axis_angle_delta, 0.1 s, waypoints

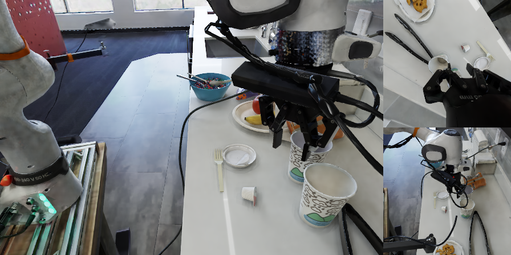R 544 -241 161, 6 -5 -100, -46 89 -7, 55. Camera 292 -540 446, 17 82 -55, 97 -23 -4

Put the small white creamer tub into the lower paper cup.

position: -1.1 0.2 -0.2; rotation: -0.34 -0.18 0.92 8.3; gripper: 5.5
